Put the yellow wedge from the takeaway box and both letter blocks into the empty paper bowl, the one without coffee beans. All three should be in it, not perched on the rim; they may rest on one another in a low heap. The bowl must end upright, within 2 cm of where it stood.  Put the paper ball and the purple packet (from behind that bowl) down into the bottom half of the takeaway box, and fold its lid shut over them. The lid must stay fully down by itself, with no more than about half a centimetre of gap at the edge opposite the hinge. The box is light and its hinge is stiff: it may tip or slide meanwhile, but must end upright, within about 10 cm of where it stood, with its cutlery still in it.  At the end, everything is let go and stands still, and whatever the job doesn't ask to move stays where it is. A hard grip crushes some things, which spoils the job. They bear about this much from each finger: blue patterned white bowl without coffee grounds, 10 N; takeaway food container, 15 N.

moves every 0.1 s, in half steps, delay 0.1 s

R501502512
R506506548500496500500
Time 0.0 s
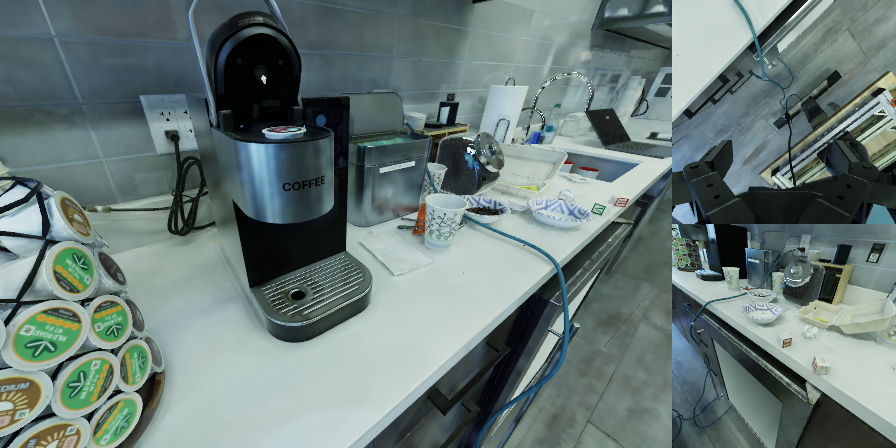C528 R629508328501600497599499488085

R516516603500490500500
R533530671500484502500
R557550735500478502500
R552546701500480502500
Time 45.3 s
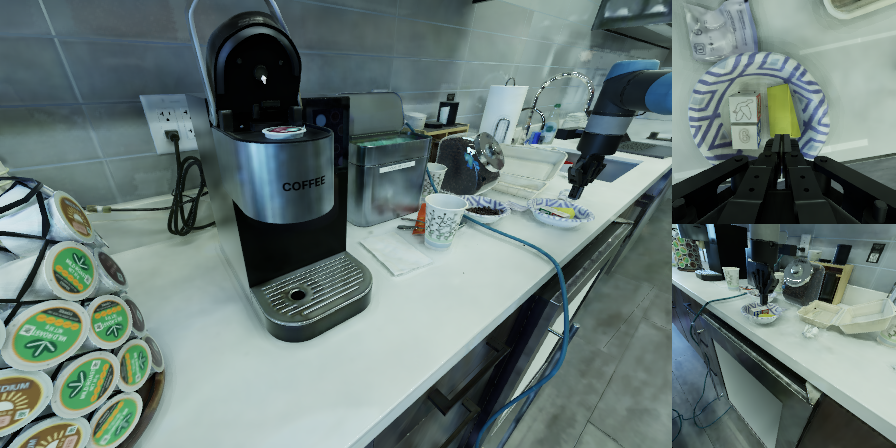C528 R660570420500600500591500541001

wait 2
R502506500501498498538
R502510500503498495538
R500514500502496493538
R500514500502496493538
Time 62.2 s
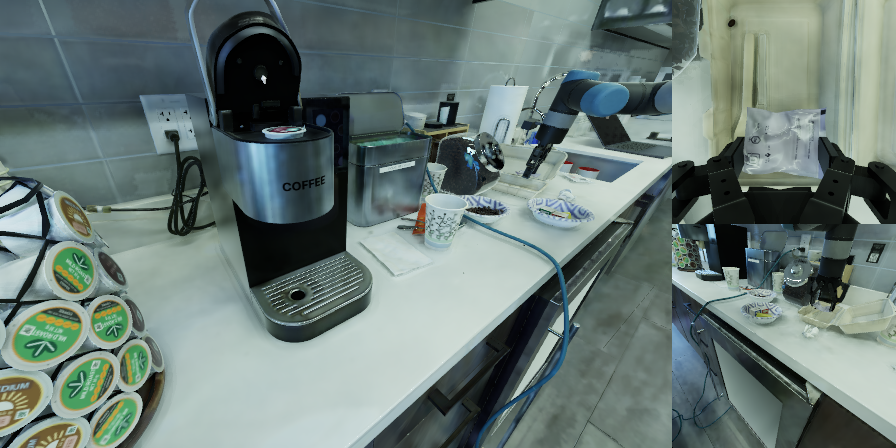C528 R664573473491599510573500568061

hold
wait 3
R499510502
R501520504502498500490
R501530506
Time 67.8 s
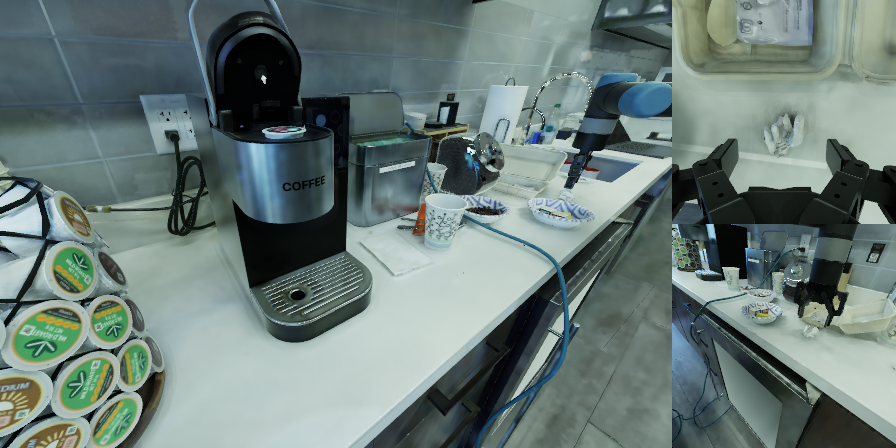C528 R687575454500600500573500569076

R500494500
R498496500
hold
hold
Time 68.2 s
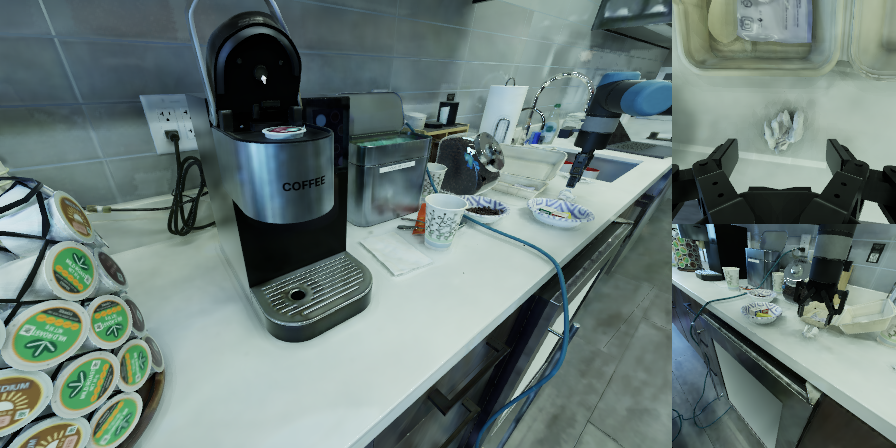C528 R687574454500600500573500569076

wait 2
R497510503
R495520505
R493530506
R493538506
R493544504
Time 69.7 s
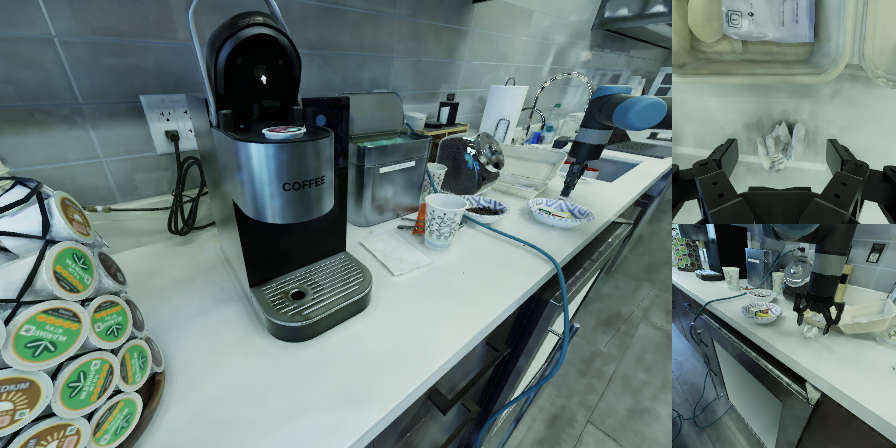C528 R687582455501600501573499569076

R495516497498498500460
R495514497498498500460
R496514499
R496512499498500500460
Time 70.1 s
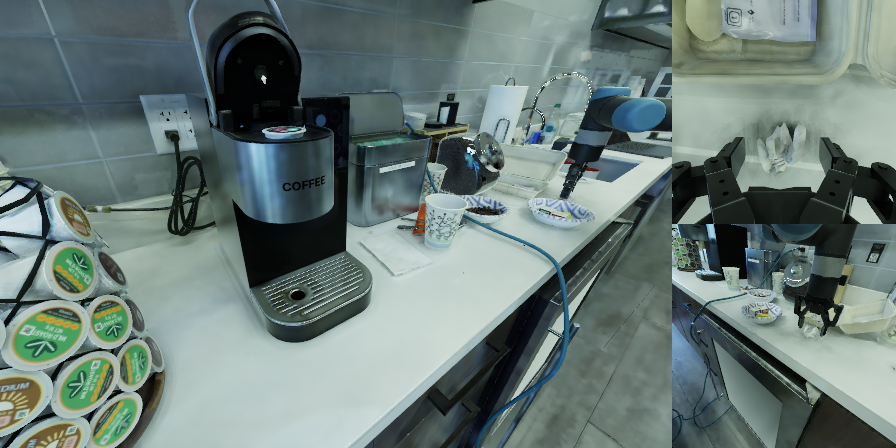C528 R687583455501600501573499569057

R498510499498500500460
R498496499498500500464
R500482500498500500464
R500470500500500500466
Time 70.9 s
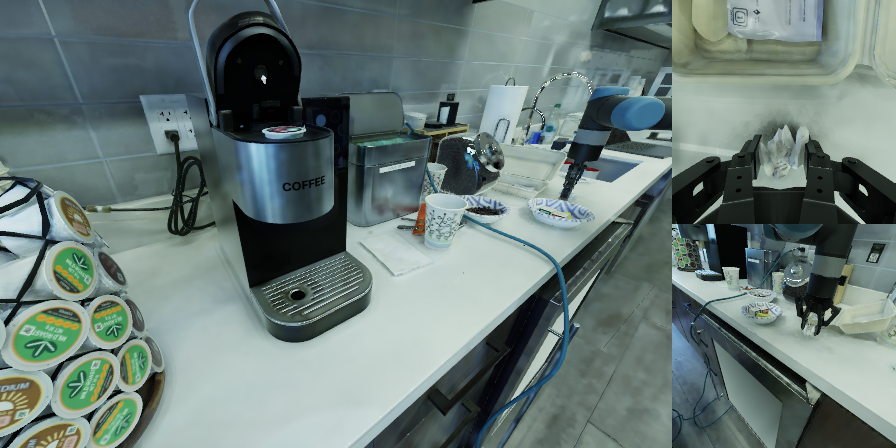C528 R686582454500600499572501569034

R501438504
R503438503
R503436503
R503446503
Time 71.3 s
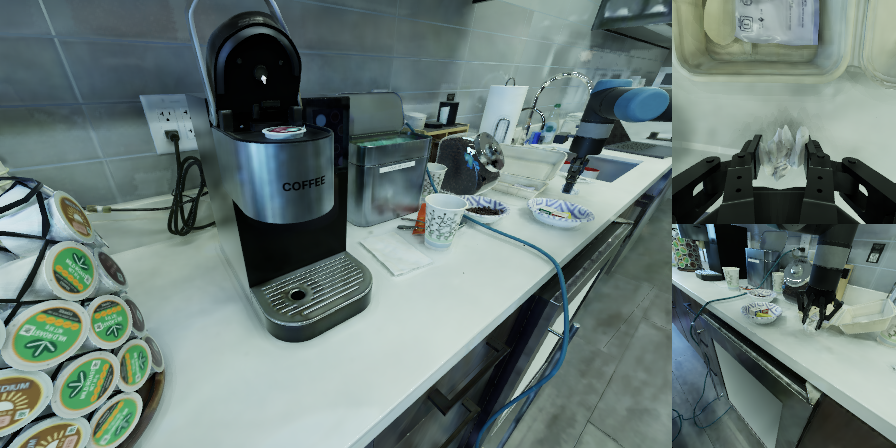C528 R686577454500600498572501569034

R503458503
R503466503
R503474503
R503476503
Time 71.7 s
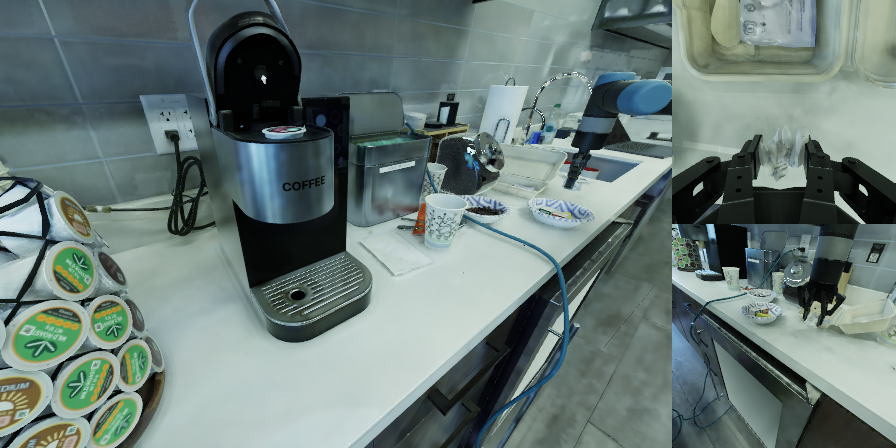C528 R686574454500600498572501569034

R503478503
R502480501
R502486501
R502492501
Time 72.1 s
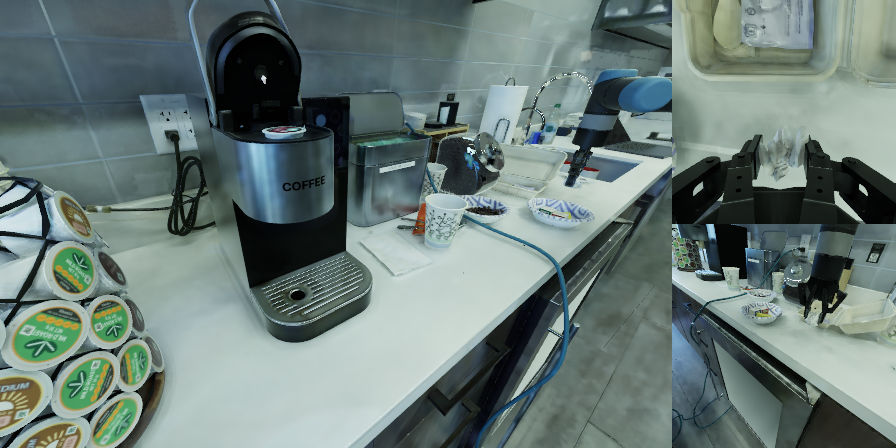C528 R686572455500600499572501569034

hold
hold
R502504500
R502504500
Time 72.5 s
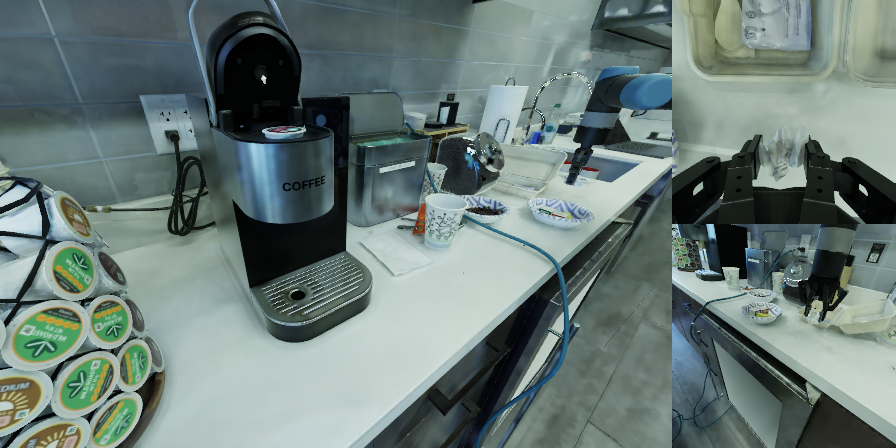C528 R686571455500600500572500569033

R502504500
R500504500
R500504498
R500504498
R500504498
R500504500
R494504510500500502490
R476502537503500503490
R451498574505500505490
R419496613510500506490
R387496642511500510490
R360498657513500511490
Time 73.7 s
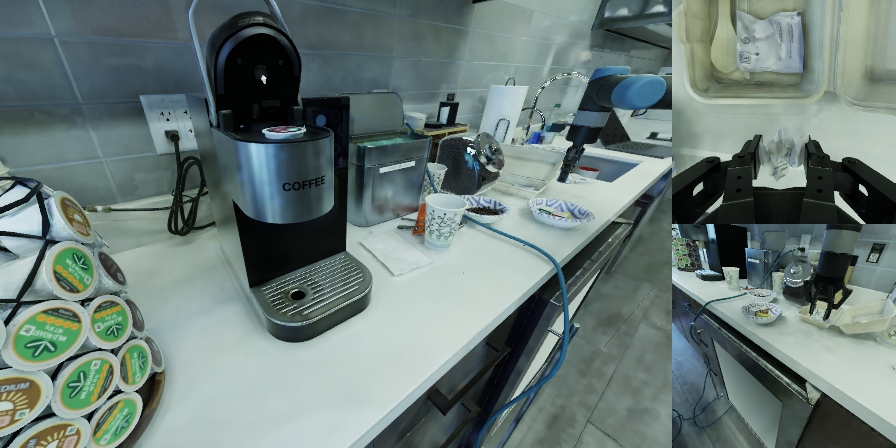C528 R680571464498600502572500569034

R342502653514500513490
R336506636512500514490
R348508608511500512490
R377508576508498508490
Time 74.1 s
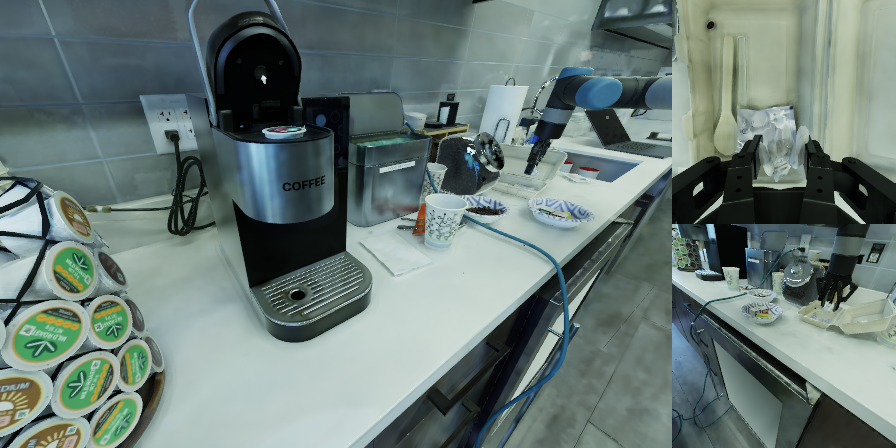C528 R663571482493599508573500569034

R413508549505498505490
R445506526
R468504512
R481504505
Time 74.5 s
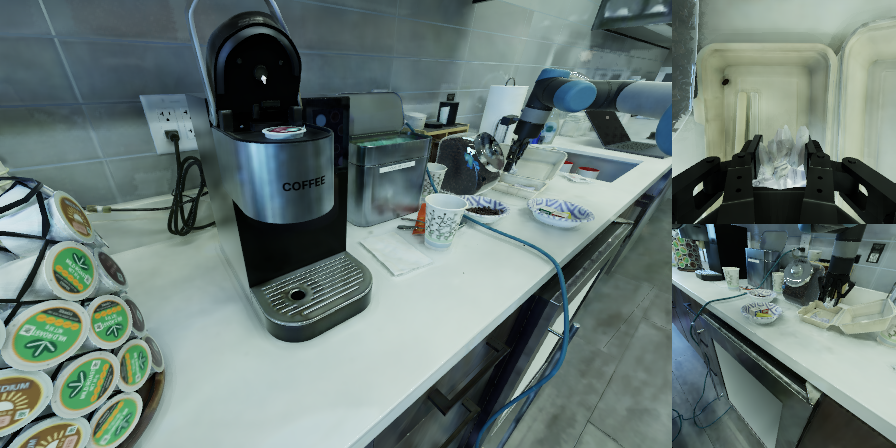C528 R654571488491599510572500569033

R488504503
R490504500
R492502500
R494502500
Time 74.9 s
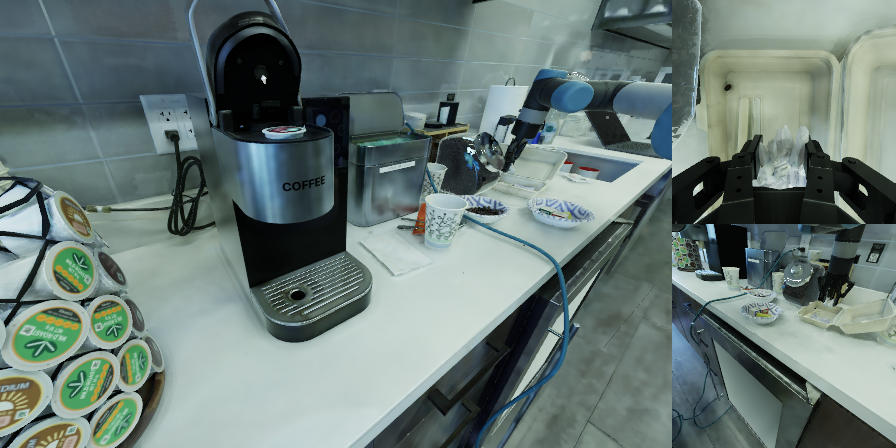C528 R653572488491599510572500569034

hold
hold
hold
hold
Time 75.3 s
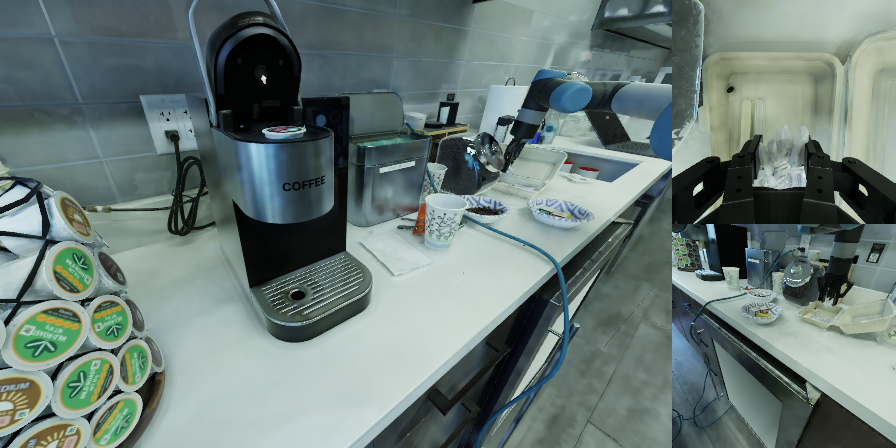C528 R652572488491599510572500569033

hold
R502508500
R502518500
R501528498500498500490
R500534498
R500536498
R502534500
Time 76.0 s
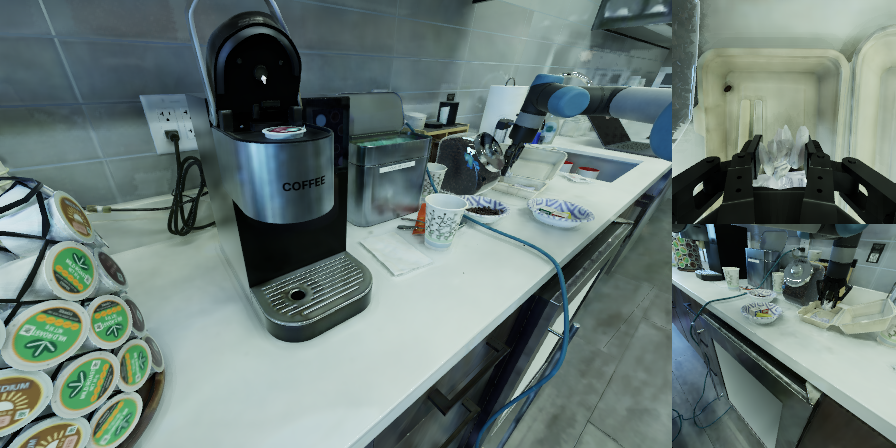C528 R652576488491599509572500570034

R502530500
R500528500
R500524500
R500520500
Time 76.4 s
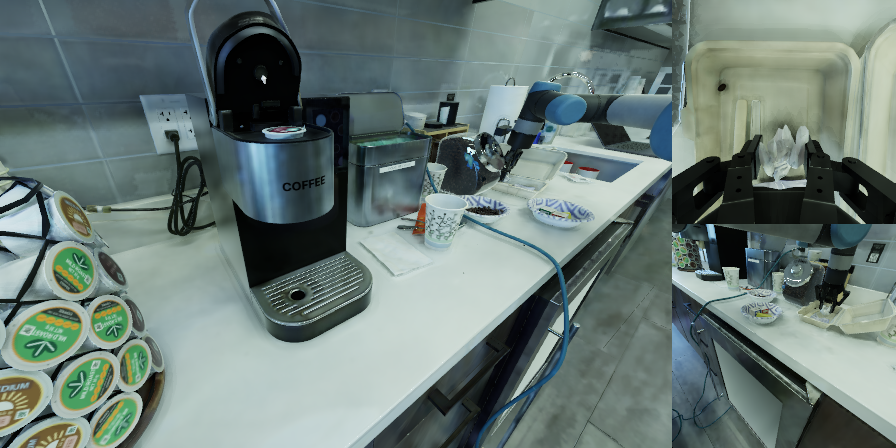C528 R652581488491599509572500570034

R502512501
R502506501
R502502500
R502500500
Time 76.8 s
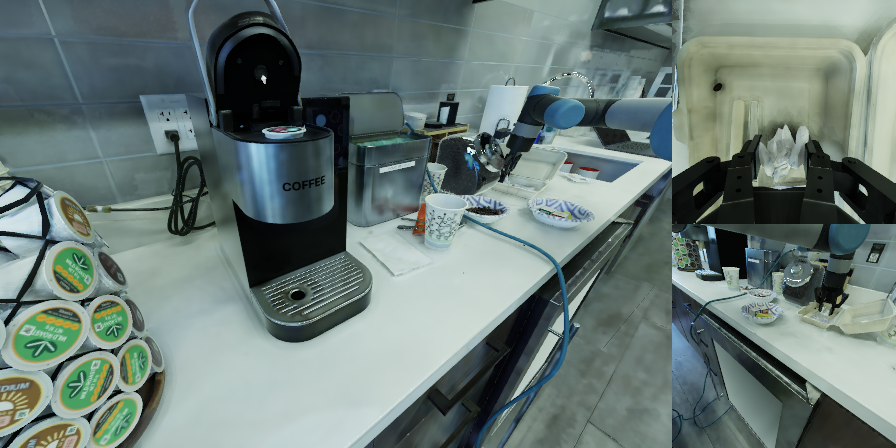C528 R652583488491599510572500570034

R502500500500500500529
R502498500500500502529
R500496502500500502529
R500496502500500500529
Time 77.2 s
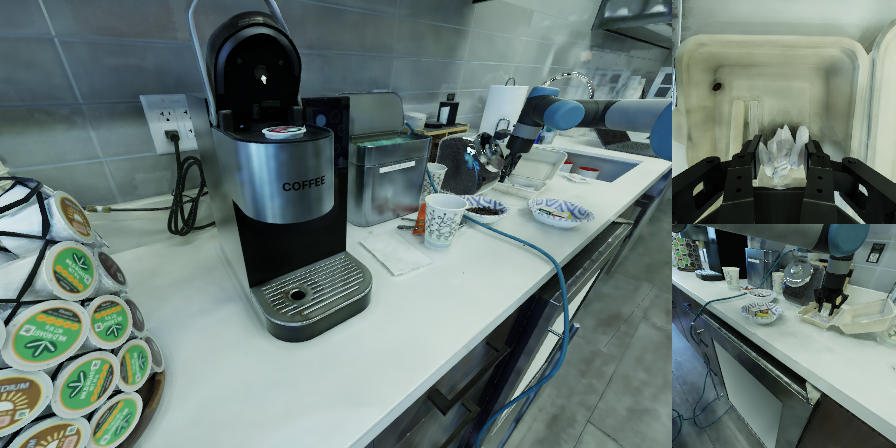C528 R652583488490599509571500570036

R502484501500500500527
R502474501500500500511
R502468501
R502462501
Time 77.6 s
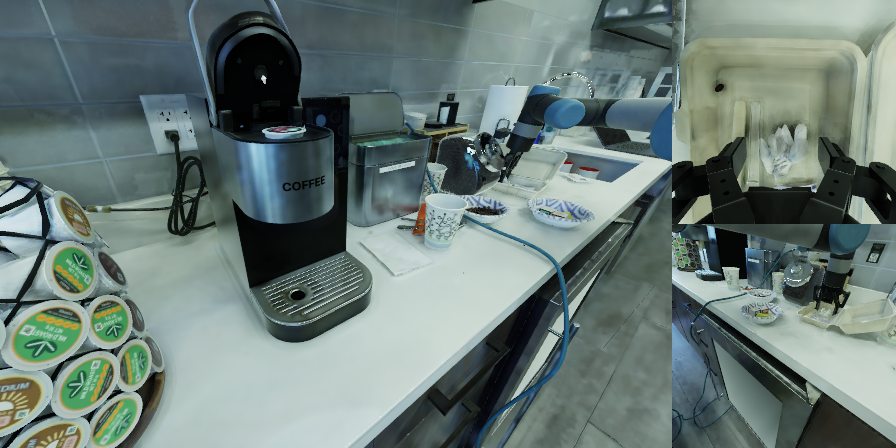C528 R652582488490599509571500570062

R502458501
R502456500
R502454500500500500522
R502454500502500500522
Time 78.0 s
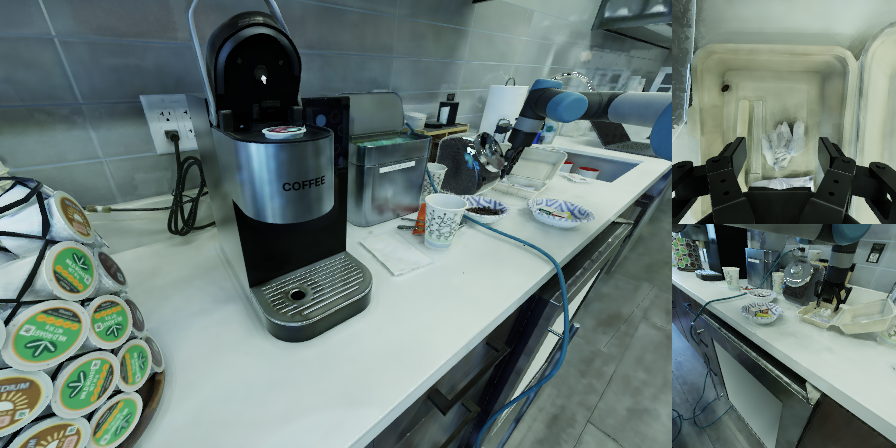C528 R652577488490599509571501570062

R502462501502500500522
R502472501502500500522
R502482501500500500512
R502488501
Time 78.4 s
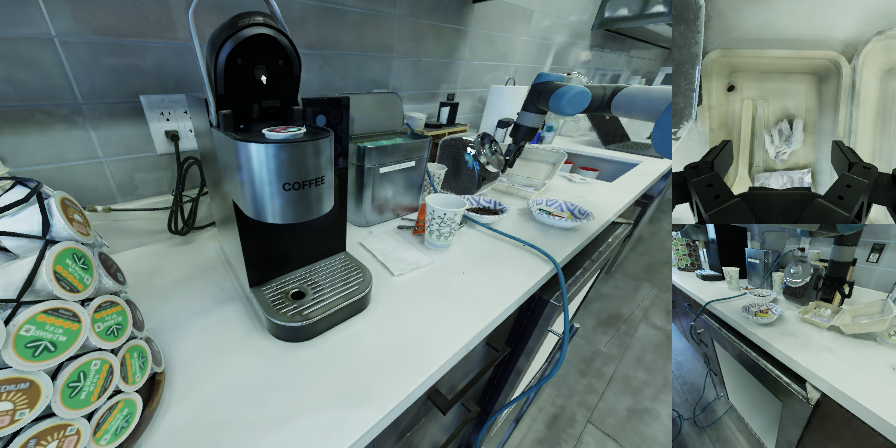C528 R652574488490599510571500570084

R502492501
hold
hold
R502506500
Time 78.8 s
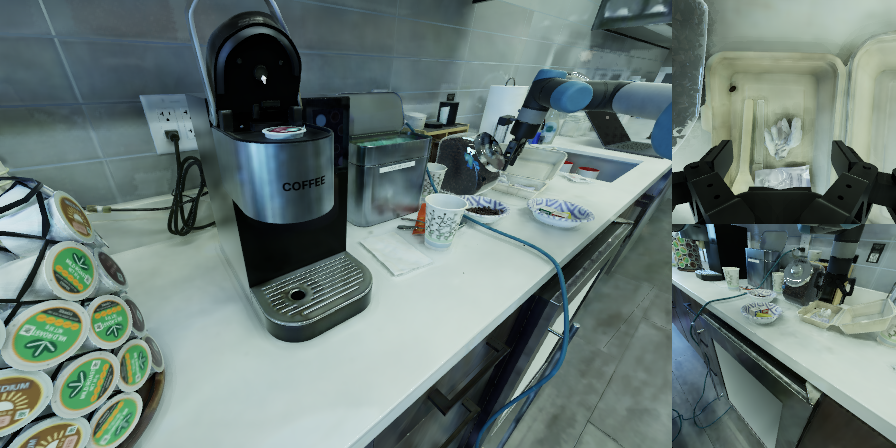C528 R652571488490599510571500570085

R502508500
R500506500
R500506500
hold
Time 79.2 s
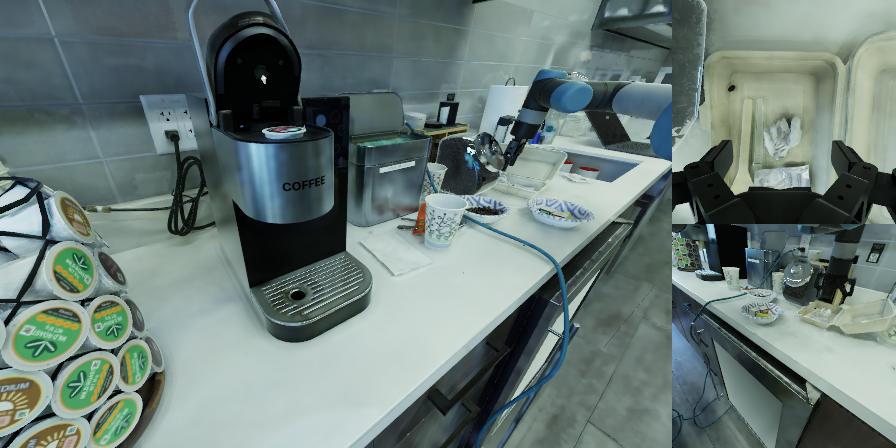C528 R652572488490599509571500570085

hold
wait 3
R508498498
R529496491501502504500
R559490481502502508500
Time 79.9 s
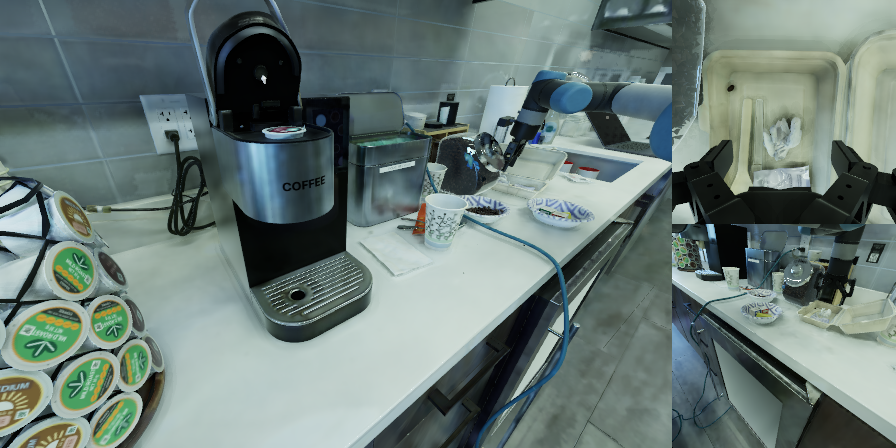C528 R652573488490599509571501570085

R595482466503504512500
R625476446504506517500
R646472426505506521500
R656470405508508523500
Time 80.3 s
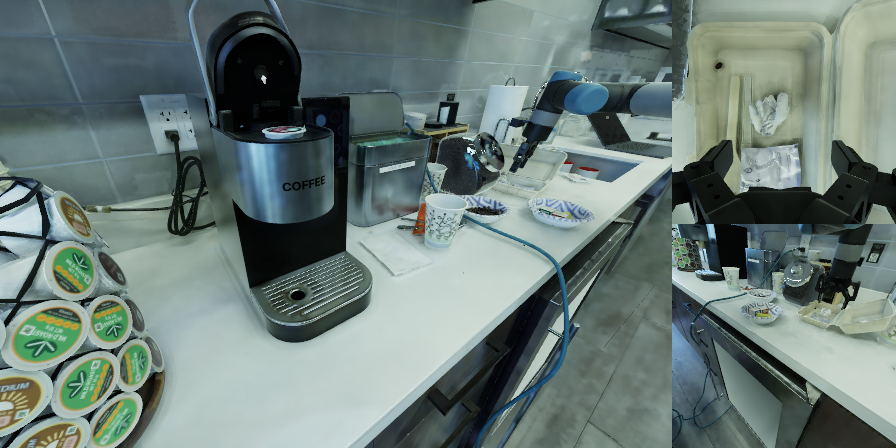C528 R664572484485598510572504569085

R656472389508508525500
R645474379510508524500
R626478378512508522500
R602480388511508518500
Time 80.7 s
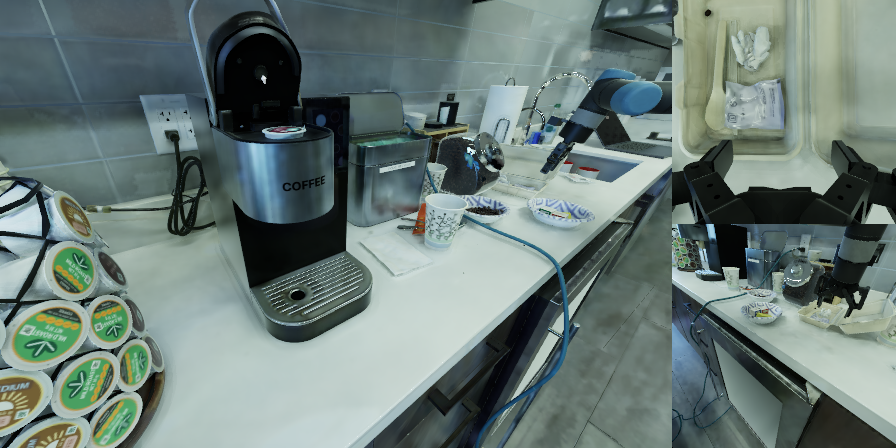C528 R683570471475596513574510567085

R573484412509506512500
R547486439506504509500
R526488465503502505500
R514488480
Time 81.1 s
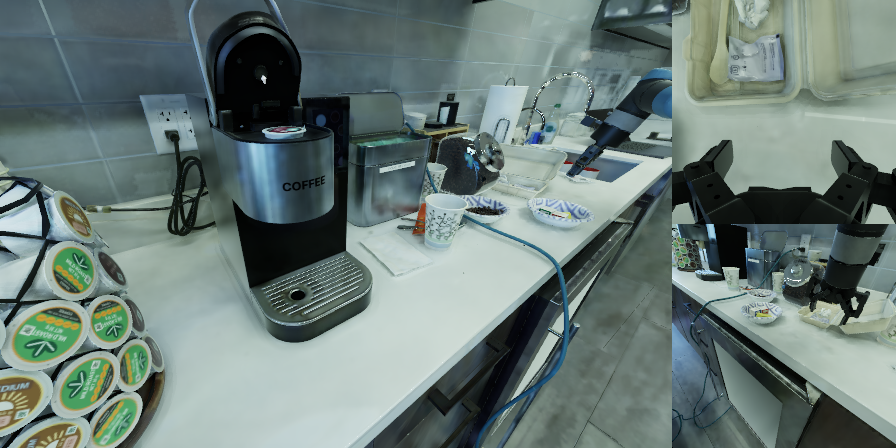C528 R691570461471594517575512565085

R506488490
R503488495
R501490498
R500490498
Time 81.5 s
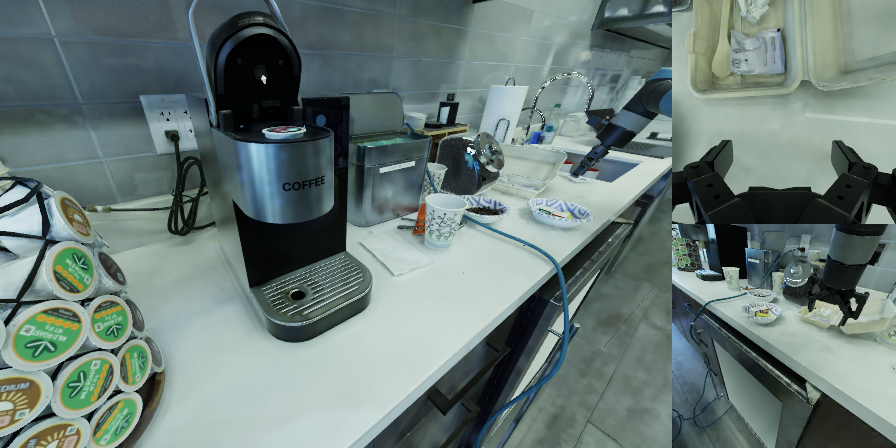C528 R692569460470594517575512565085

R500494500
R498496500
hold
hold
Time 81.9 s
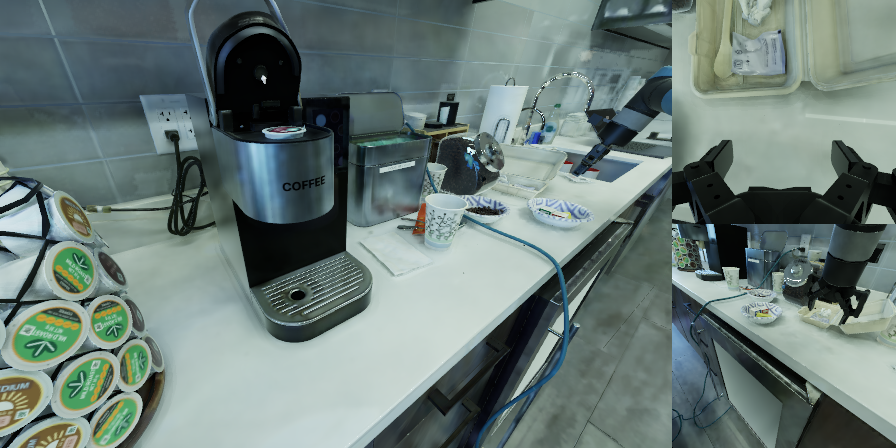C528 R692568460470594518575512565085

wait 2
R500504506502502501500
R498510523505506511500
R498518548511512526500
R500528574515518544500
R506532597519524559500
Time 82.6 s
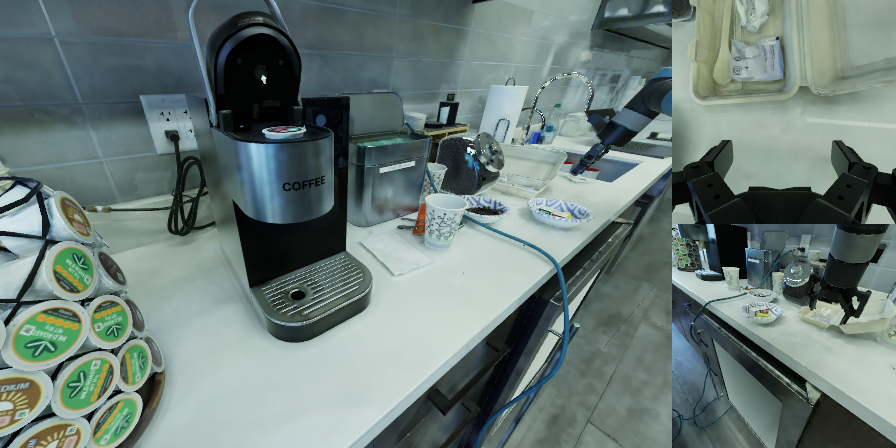C528 R691569463465591521576515563085

R516532614524530572500
R528528621527532582500
R542520617528532588500
R555512606529530590500
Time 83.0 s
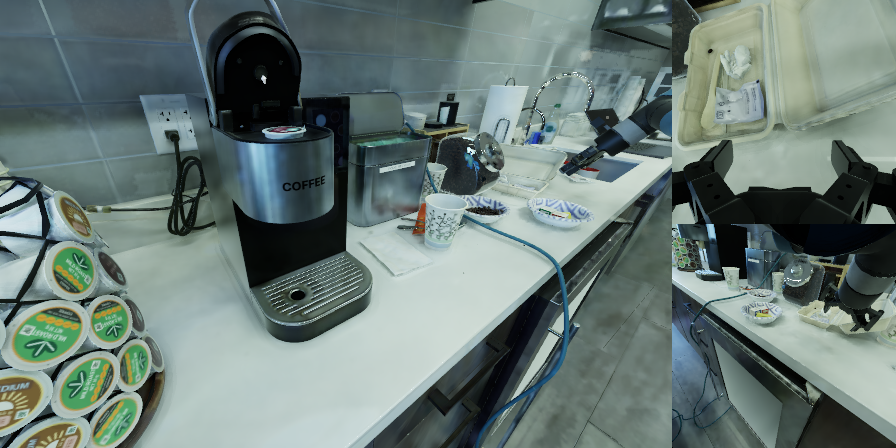C528 R693572477443574535576532556085

R566504589528526588500
R569498571526520580500
R566496551523516568500
R556496533517510551500
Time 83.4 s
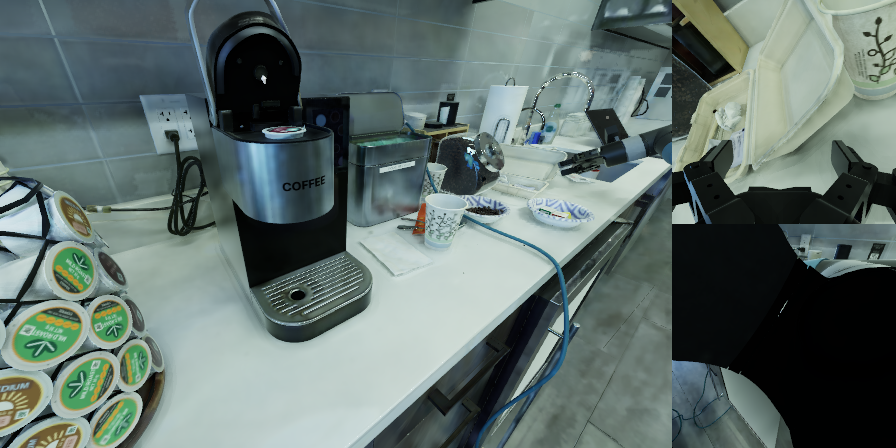C528 R700571487426546549567551554085

R540500519511508534500
R525504510507504519500
R514506505502502510500
R509508502
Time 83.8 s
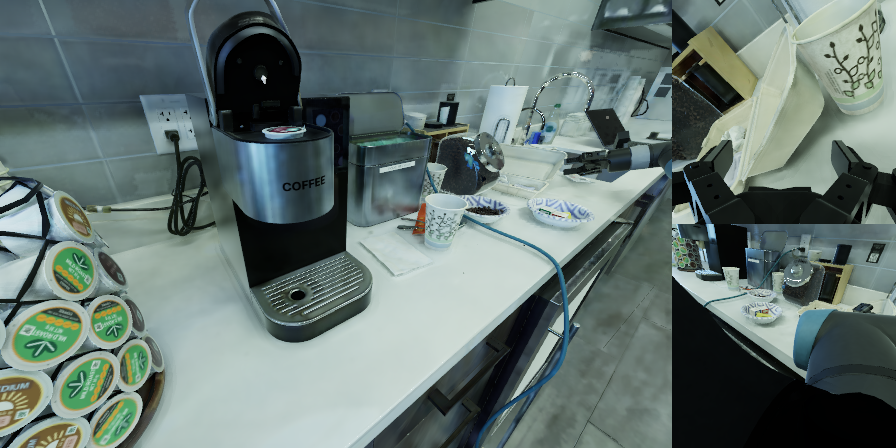C528 R704570489422533553561558554085

R504508501
R504510501
R504508501
R502508500
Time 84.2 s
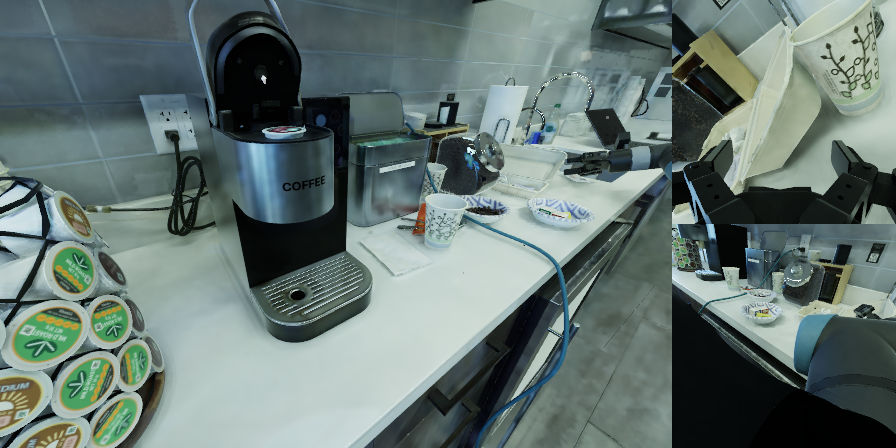C528 R704571490422532553561558554085

R502504500
hold
hold
hold
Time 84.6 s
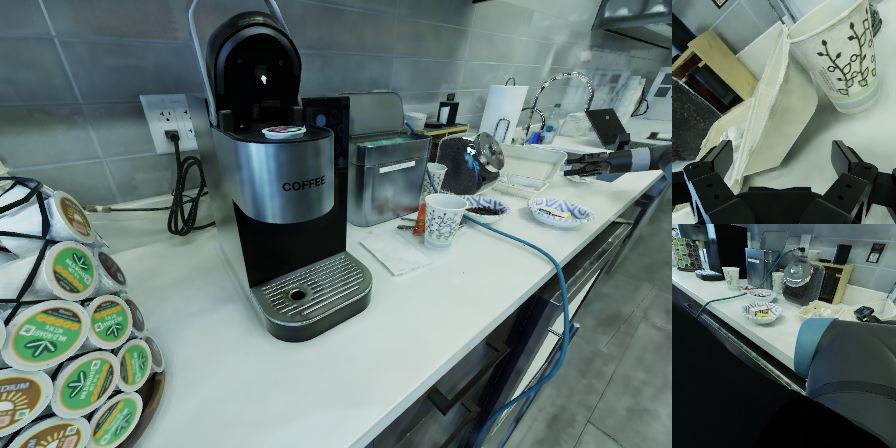C528 R705572490422532553561558554085

hold
R489502507500502500500
R481504513499504502500
R472506521
R466506527
R460506531
R459504533
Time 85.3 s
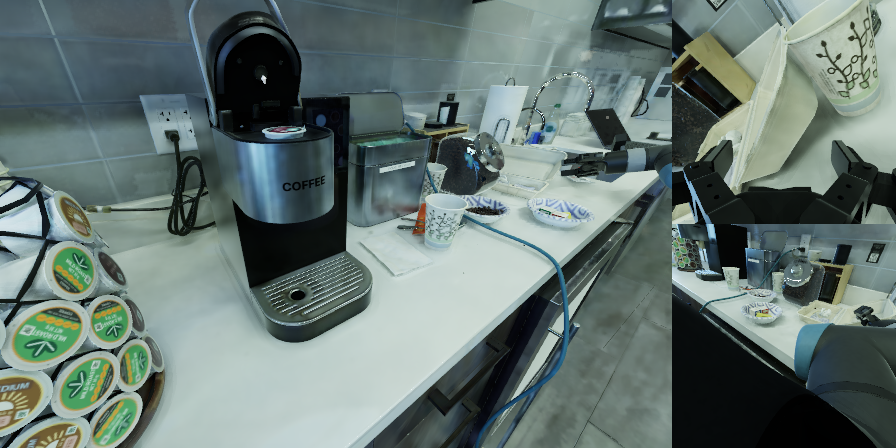C528 R702572492422532554561559553085

R459504535
R460504537
R462500530507496494500
R465498523514494488500
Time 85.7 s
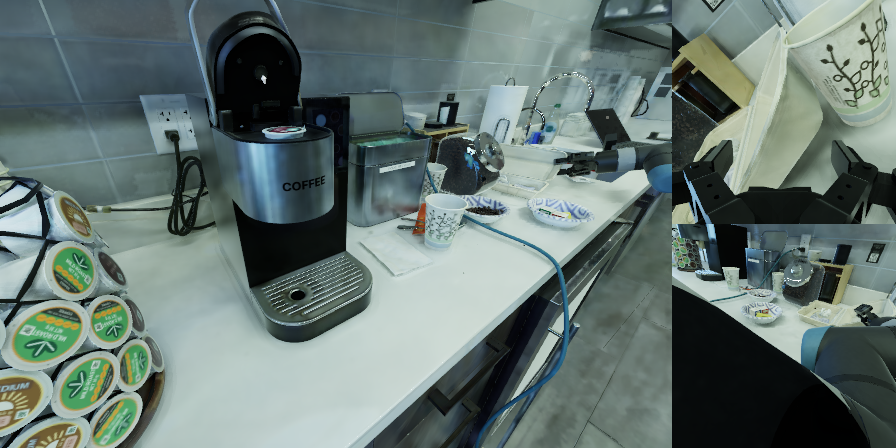C528 R698572496422531555561559553085

R468494510528490479500
R473490499536486472500
R477488491545484464500
R480486486548482461500
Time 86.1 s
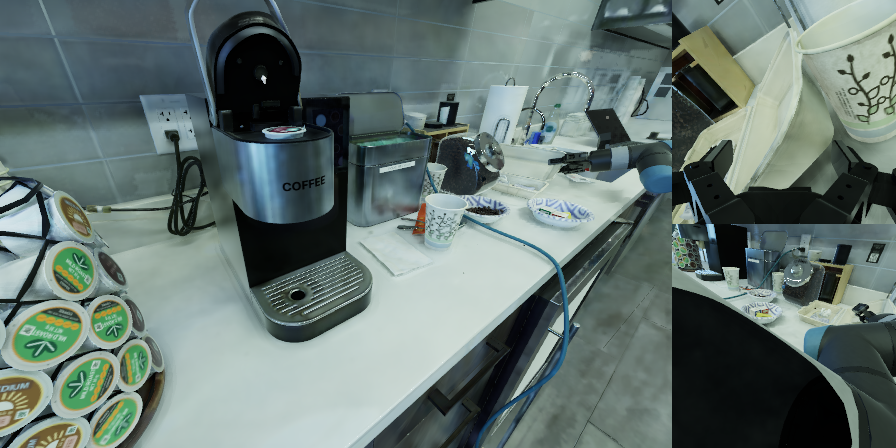C528 R695572497423532555563548561085

R484480485551484458500
R484476485551484456500
R482468486550488454500
R480462486548492453500
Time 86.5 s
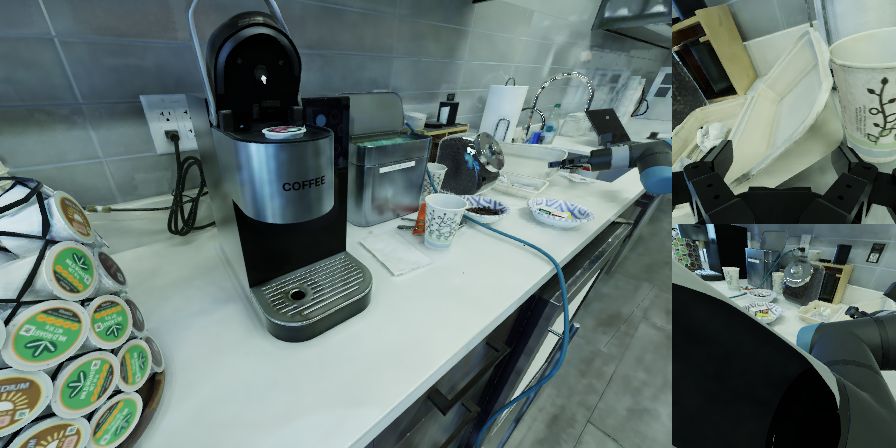C528 R694571495425534557565523573085

R478456485548494451500
R475452484546496451500
R475452482548498451500
R472454480548498451500
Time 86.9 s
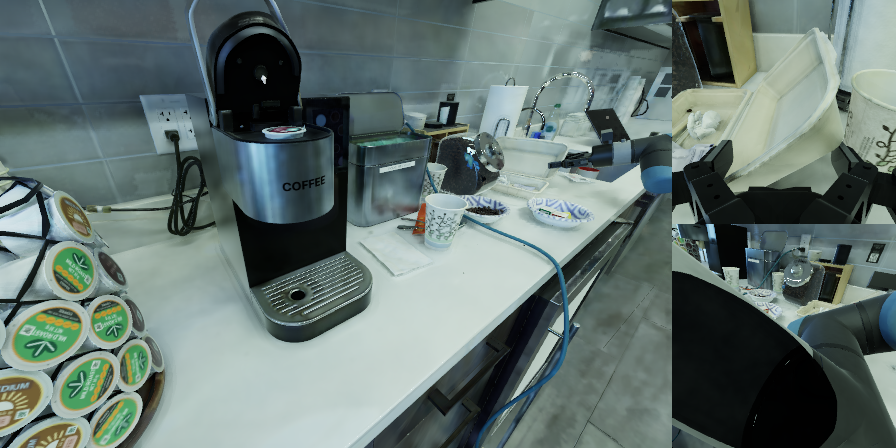C528 R693567494431537562565495576085

R469456477547500449500
R467458475547500449500
R465462474549500449500
R464464472549500449500
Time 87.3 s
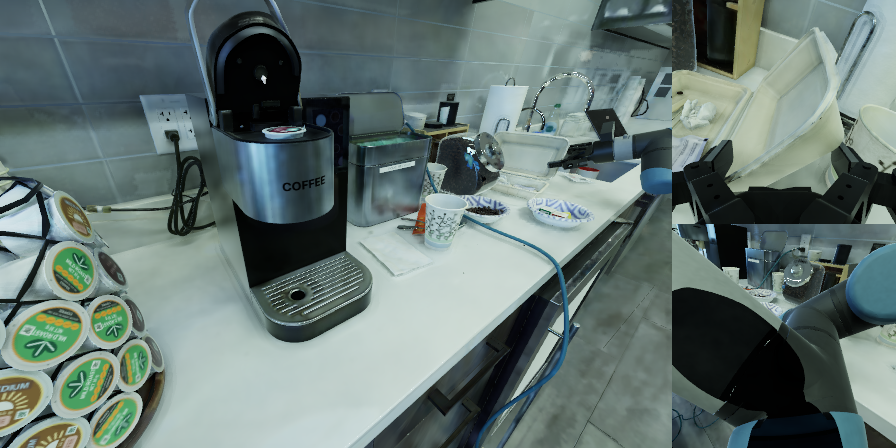C528 R690563491438538569561468572085

R462468472547500449500
R462472470546500451500
R459476469541502459500
R457478469535504467500
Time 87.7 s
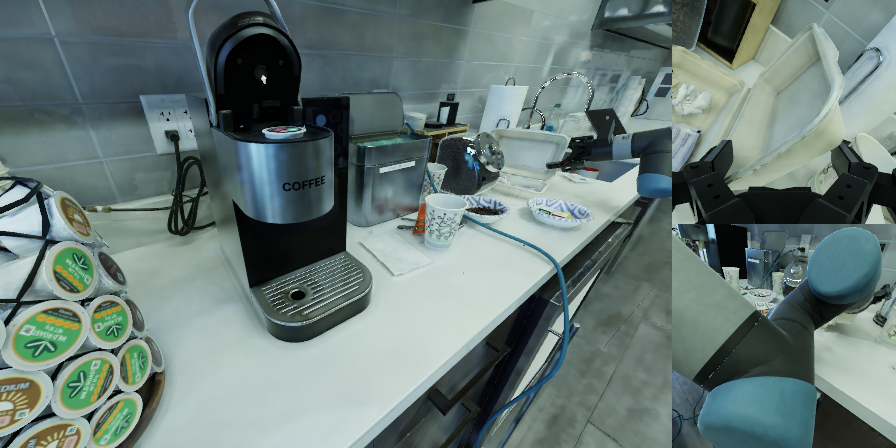C528 R686560488446536576552443564085

R457482469529508474500
R455484470526508481500
R455488470523510486500
R455488468522510488500
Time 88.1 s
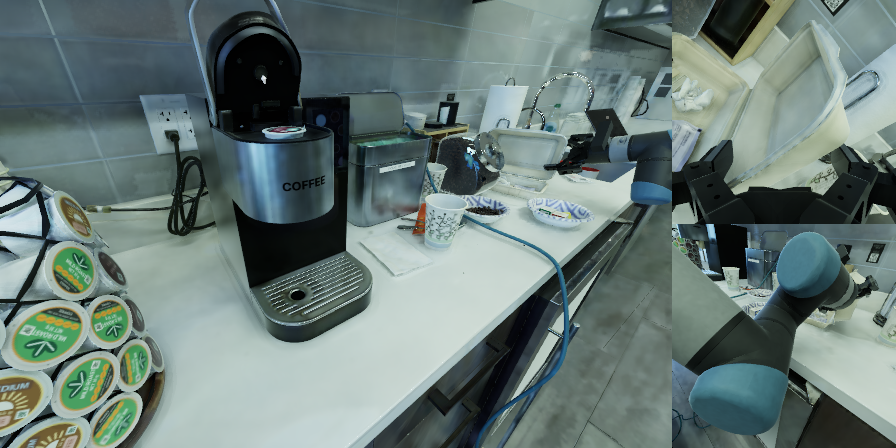C528 R682559484452532582547431555085

R453490468519510493500
R453490468517510496500
R454492466511506493500
R456492466504500491500
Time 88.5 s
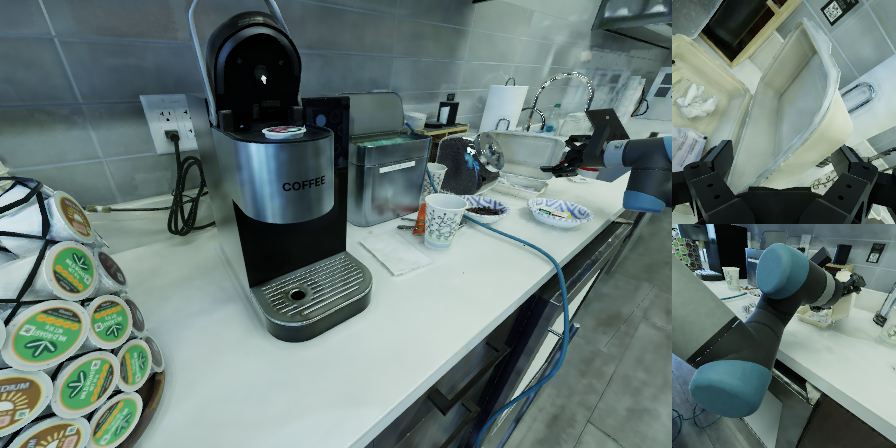C528 R678559481456527585547426548085

R460494463496496484500
R461494460489490482500
R465496457482486476500
R466498455474482469500
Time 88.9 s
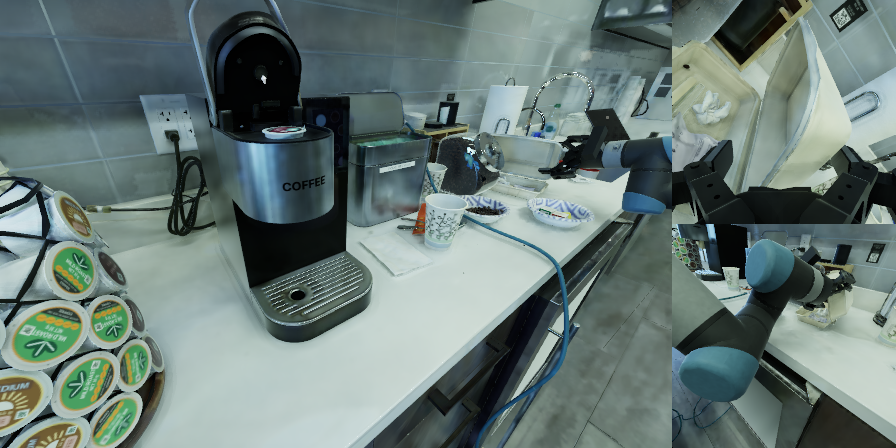C528 R674559477457530585543424549085

R469500452468478465500
R471502452464474462500
R473504451461472458500
R473504451460470456500
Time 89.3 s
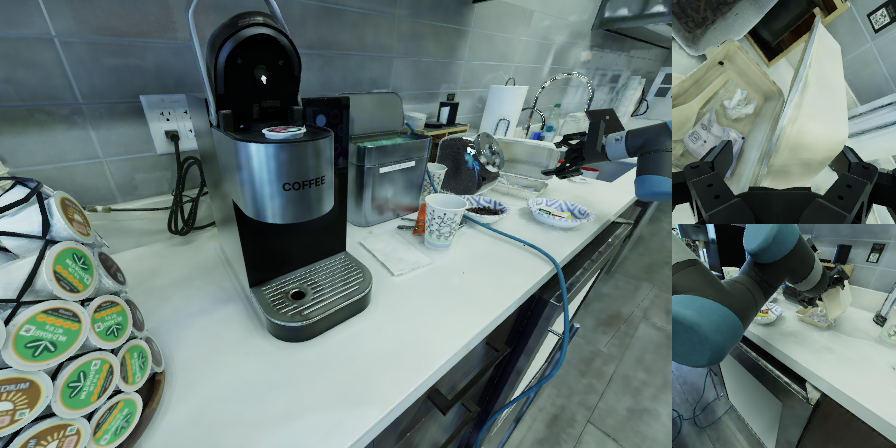C528 R671560472455549575526427563085

R475504451460470454500
R476504452458470455500
R476504454458470455500
R477502458457470453500
